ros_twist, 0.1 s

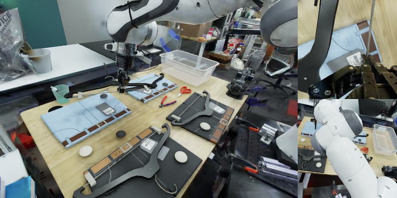R 716 175 125, 0 19 -98, -82 56 11, 5. Camera 308 608 481, 42 -71 -56, -83 -55 7

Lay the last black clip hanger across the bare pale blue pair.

twist: {linear: {x: -0.001, y: 0.029, z: -0.003}, angular: {x: 0.02, y: 0.03, z: 0.15}}
gripper: {position: 0.000}
